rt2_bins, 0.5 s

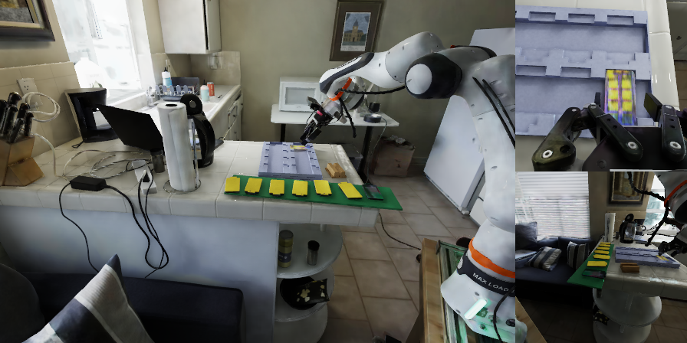R 678 -344 54, 49 30 -82, 52 -85 0, 64. Camera 225 698 460, 50 -74 -45, -83 -56 1

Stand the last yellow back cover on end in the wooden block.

0 128 128 128 128 128 129 71
